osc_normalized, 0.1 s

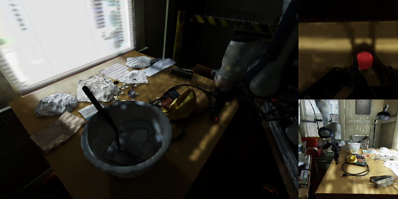R 315 -58 21, 0 0 -100, 45 89 0, 30. Camera 474 476 520, 20 -74 -65, -96 -26 0

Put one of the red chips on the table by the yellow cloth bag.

[-0.002, -0.001, 0.002, 0.000, 0.000, 0.000, 1.00]
